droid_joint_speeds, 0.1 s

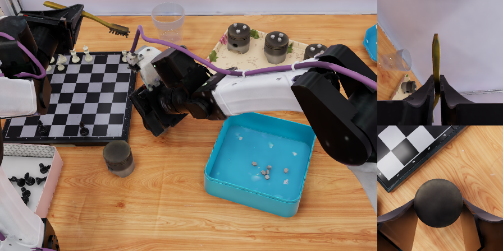R joints 52 128 89 -1 1 1, 357 150 41, 49 61 -63, 78 -63 0, 56. L joints 9 91 42 50 12 -81, 467 304 231, 100 -6 1, -2 -16 99, 7. Camera -245 9 765, 62 8 -78, 6 -100 -5

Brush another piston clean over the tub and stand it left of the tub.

[0.00, -0.03, -0.03, 0.02, -0.01, 0.00, 0.53, -0.01, -0.01, 0.01, -0.02, -0.01, 0.00, 1.00]
